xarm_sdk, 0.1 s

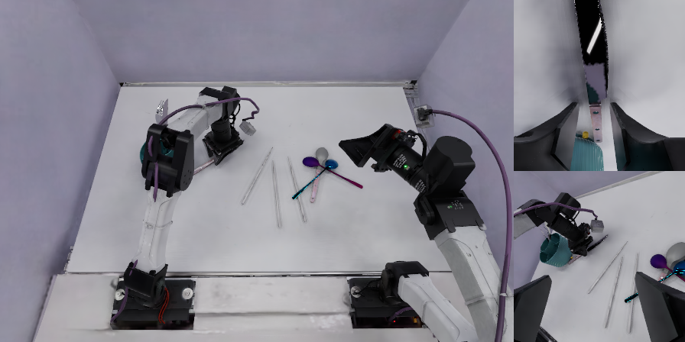R 284 -193 287, 84 52 -16, 33 -73 -60, 90. L 425 173 13, -1 1 -100, -79 -61 0, 36. Camera -110 43 857, 50 -1 -87, -1 -100 0
right.set_servo_cartesian([284.4, -192.8, 287.1, -105.2, -51.8, -46.3])
right.set_gripper_position(844)
left.set_servo_cartesian([424.5, 172.9, 12.6, 179.8, 0.8, -52.7])
left.set_gripper_position(343)

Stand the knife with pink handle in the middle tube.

right.set_servo_cartesian([284.4, -192.7, 287.3, -105.2, -51.9, -46.3])
left.set_servo_cartesian([423.6, 173.4, 9.5, 179.6, 0.8, -52.7])
left.set_gripper_position(342)
